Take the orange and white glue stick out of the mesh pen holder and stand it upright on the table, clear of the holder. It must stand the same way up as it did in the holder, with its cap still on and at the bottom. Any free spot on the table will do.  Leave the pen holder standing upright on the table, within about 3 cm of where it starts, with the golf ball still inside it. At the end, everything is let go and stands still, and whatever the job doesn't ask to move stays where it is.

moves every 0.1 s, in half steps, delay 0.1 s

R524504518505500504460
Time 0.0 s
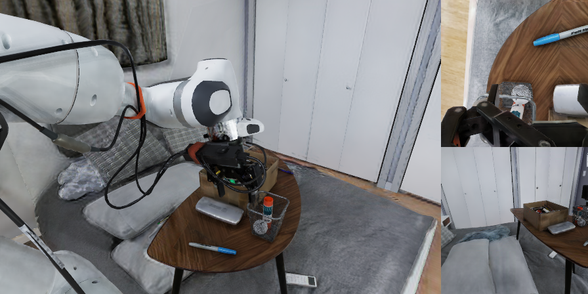C526 R508610385513598486418518554089e430522298

R548506536508500509460
R554508541510500510460
R569508555510498513467
R574508561510498513477
R575508564510498513487
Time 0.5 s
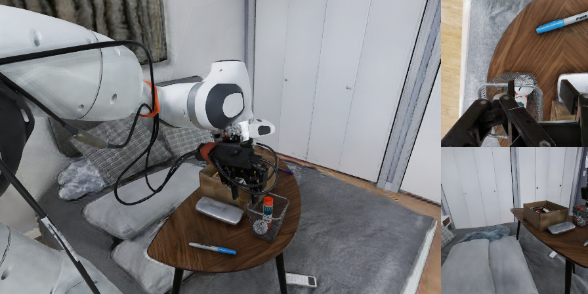C526 R515612390509599491417513555045e435521303

R570506560509498512500
R560508553509498512500
R551508546508498509500
R542506537508496509500
R535504529508496506500
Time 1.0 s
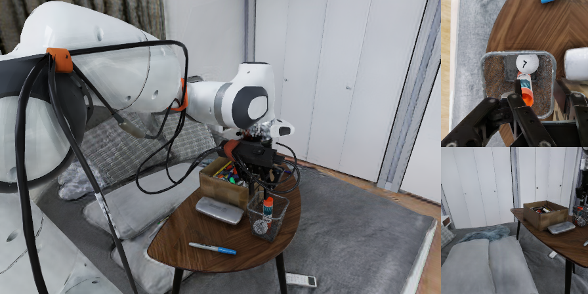C526 R524615397504600495417506555042e444520312

R531500526508498506500
R528498523506498505500
R526498522506498505500
R526500522506498505500
R526500522506498505500
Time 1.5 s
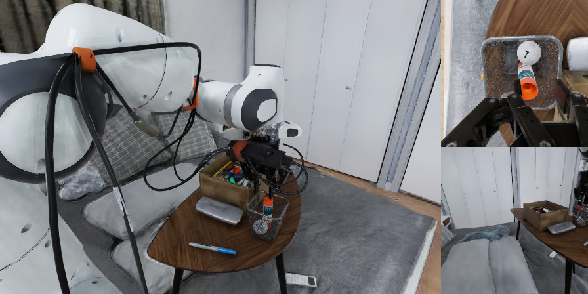C526 R527616400501600498416502555042e447520315

R522498517505498504500
R518496513
R513494512
R512492511
R510492510
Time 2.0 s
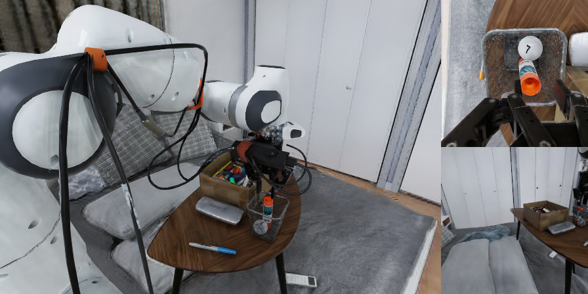C526 R529617401500600498416501555042e448521317

R510492510
R510494507
R508498503
R504500501
hold
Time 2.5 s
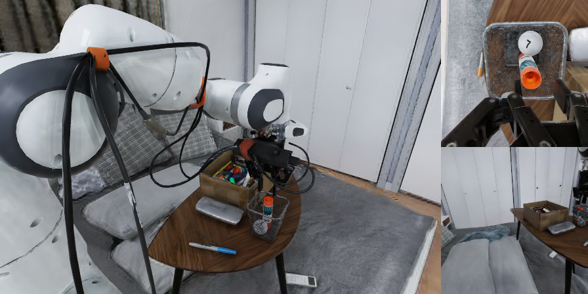C526 R530616402500600500416500554042e449521318

hold
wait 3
R498516499
R500534500
R500534500
R500542500
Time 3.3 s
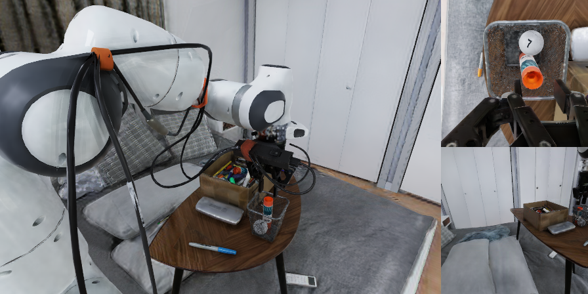C526 R531618402499600499416500554042e450521319

R500542497
R498540496
R496536495
R495530494
R495528494
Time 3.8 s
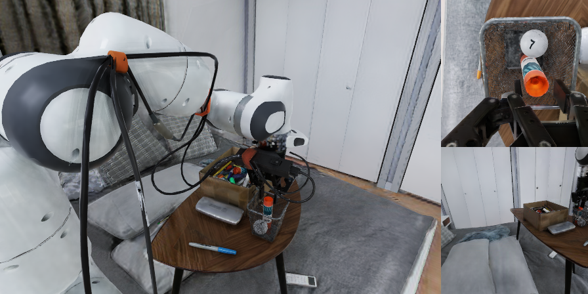C526 R531624403499600499416500554042e452521321

R495526494
R495526494
R496522495
R496520495
R495514496501500498495
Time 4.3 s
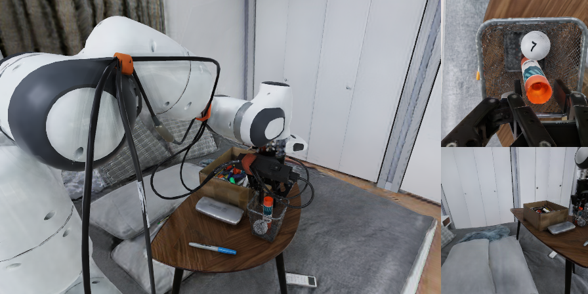C526 R531627403499600499416500554042e452521321

R495510496501500498495
R494508495
R494508495
R494508495
R495506494
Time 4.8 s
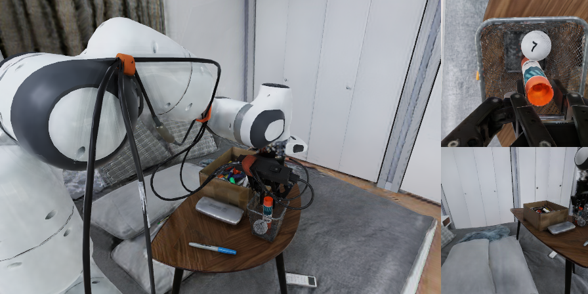C526 R531628403499600499416500554037e452521322

R496502495
R495498496
R497494498
R497494498
R497494498501500498463
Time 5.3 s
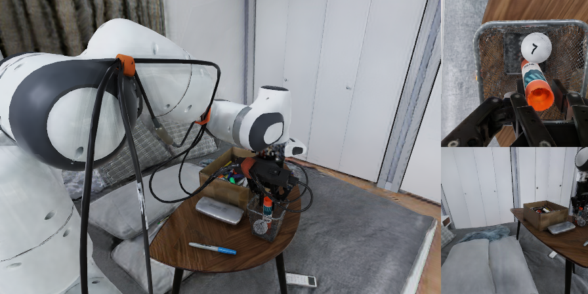C526 R531629402500600500416500554037e452521321

R498498499500500500463
R498500499500500500466
R500502500500500500474
R502502501500500500474
R502502501500500500475
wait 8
R505490496
R509480494
R513450492
R516422492
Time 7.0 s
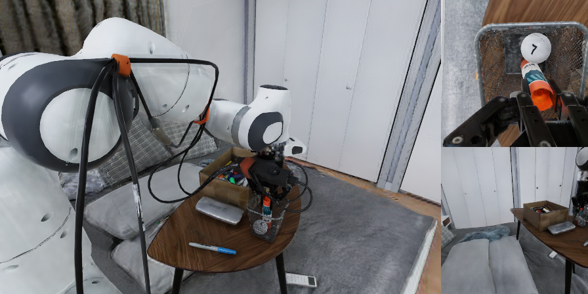C526 R531628402500600500416500554026e451521320

R512382491
R506352492
R500346493
R496352492
R486384489
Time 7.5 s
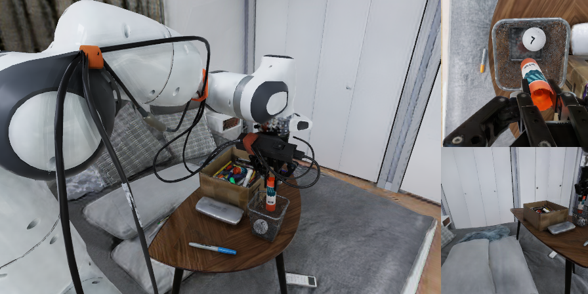C526 R532605401501600502416500555026e448520316

R478412489
R479448492
R484472495
R490484497
R494488498
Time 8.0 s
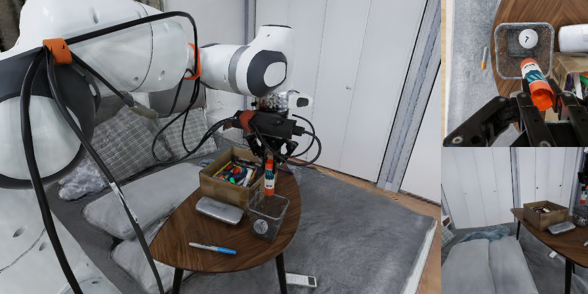C526 R530596400501600502416500554026e445520313

R494488498
R494488498
R497490500
R499492502
R500496503
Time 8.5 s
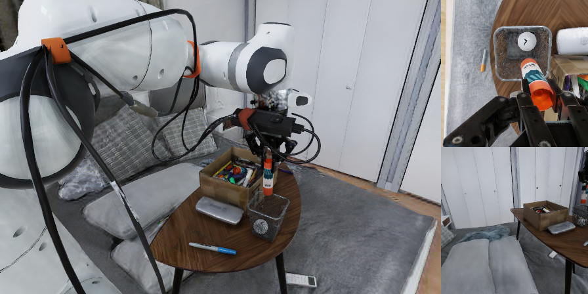C526 R529594400500600501416500554026e445520313

hold
R503504502
R504504501
R503502500
hold
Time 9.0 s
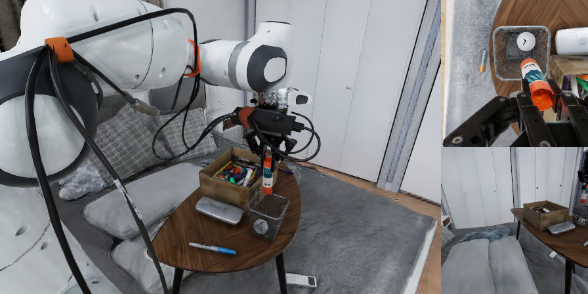C526 R529595400499600500416500554026e446520314

hold
hold
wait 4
R469500491
R442500484
R440500483
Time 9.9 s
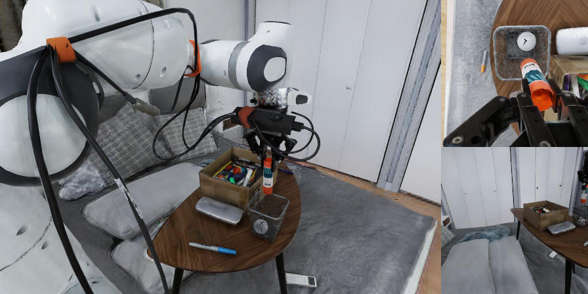C526 R528594400500600499416500554026e445520313

R422502474
R411502468
R404506465
R396514462
R393522462
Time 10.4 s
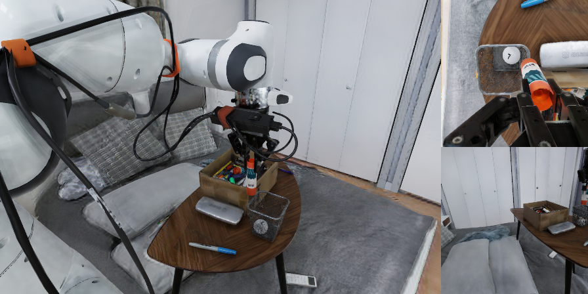C526 R515594398500600499416500554026e439521306

R398528463
R413550466
R426572472
R440584480
R458598489507500500490
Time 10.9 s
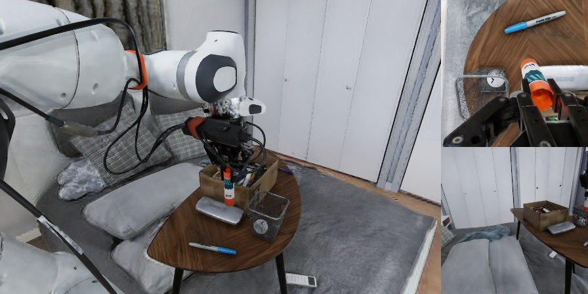C526 R501601392500600497416502554026e431522297

R471604495507502500490
R478604499507502500490
R483576500506502502490
R486566502506502502490
R489558504506502502490
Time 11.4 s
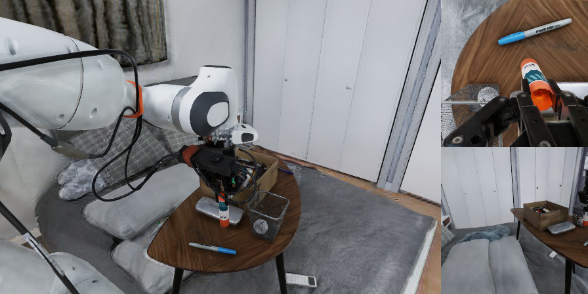C526 R498616391501600497416502554026e431522296

R491558508506502502490
R490556507506502502490
R491550508506502502490
R491540506506502502490
R491534506506502502490
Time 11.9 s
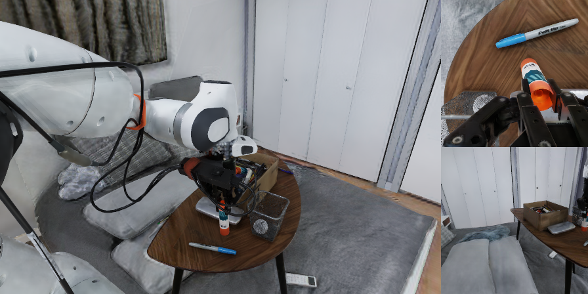C526 R498623391501600497416502553026e432522298

R491532506506502502490
R491532506506502502490
R491532506506502502490
R491532506506502502490
R491526506506502502490
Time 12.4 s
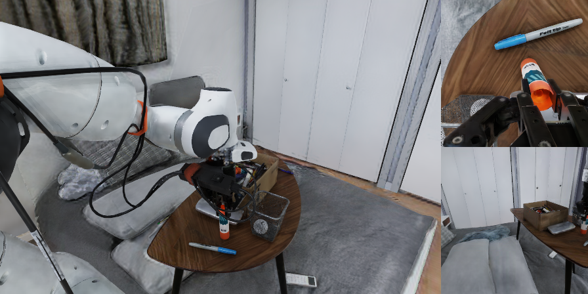C526 R498627391501600497415502553026e432522299

R491520506506502502490
R491516506506502502490
R491512506506502502490
R492510504
R496506502
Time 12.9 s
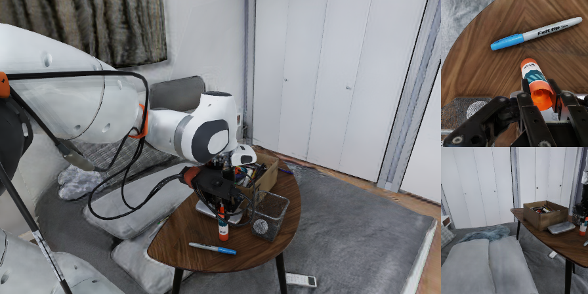C526 R497629392500600499416500554026e432522299

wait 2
R501500496
R501500496
R501500496
R501500496
R501500496
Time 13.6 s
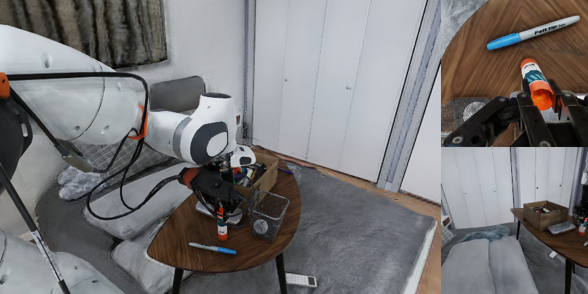C526 R497629392500600500416500555026e432522299

R501500496
R501500496
hold
hold
R500500500500500500525
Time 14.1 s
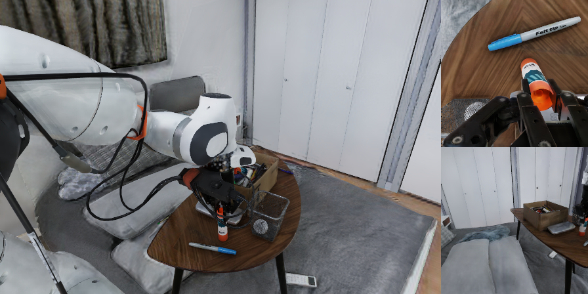C526 R497629392500600500416500554026e432522299

R500500500500500500525
R500500500500500500525
R502500501500500500517
R503498502500500500507
R503498502
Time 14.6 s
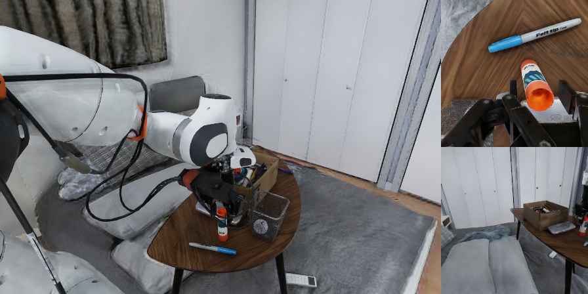C526 R497629391500600500416500554051e432522299

R502498504
R502498504
R502498504
R502498504
R502498504
R500498503
R500478503500500500506
R500458503500500500506
R500428500500500500537
R496406495497500500532
R495400494497500500529
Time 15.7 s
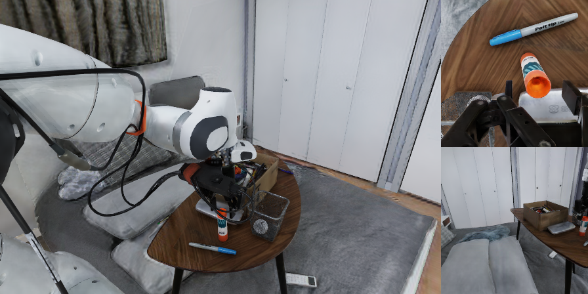C526 R498622393501600501416500554069e431522297

R494402491497500500519
R494436491496500502510
R494466491
R494490491
R496500492
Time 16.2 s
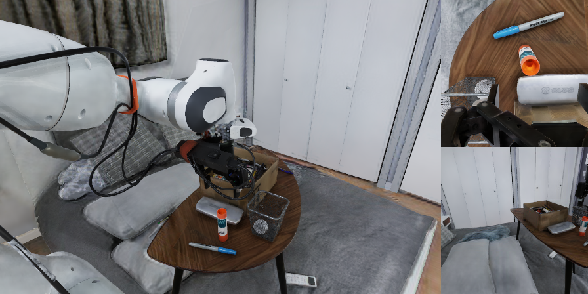C526 R497610393501600502416500554089e428523294

R496500492
R498500496
hold
hold
hold
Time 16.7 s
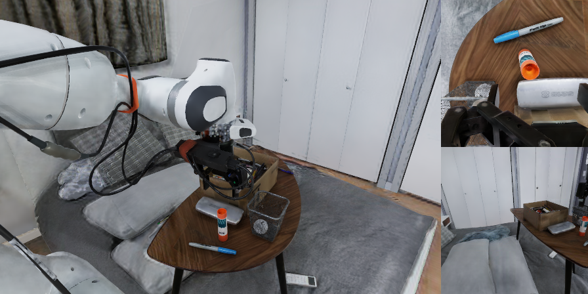C526 R497610392500600500416500554089e428523294

hold
hold
hold
hold
hold
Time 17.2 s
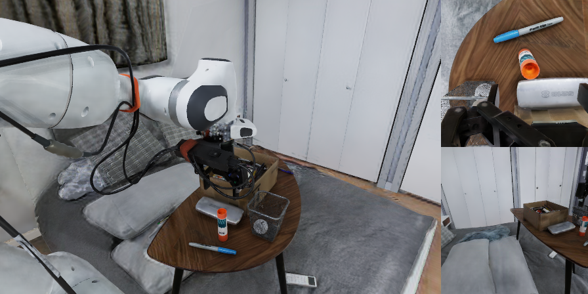C526 R497610392500600500416500554089e429523295

hold
hold
hold
hold
hold
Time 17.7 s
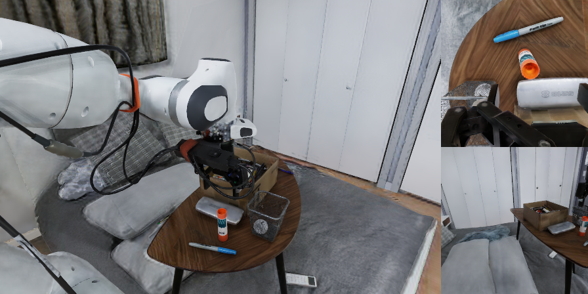C526 R497610392500600500416500554089e429523295

hold
hold
hold
hold
hold
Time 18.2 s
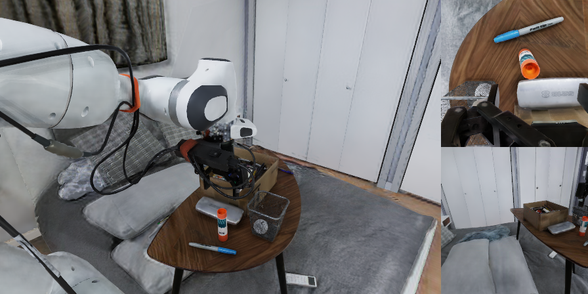C526 R497610392500600499416500554089e429523295

done
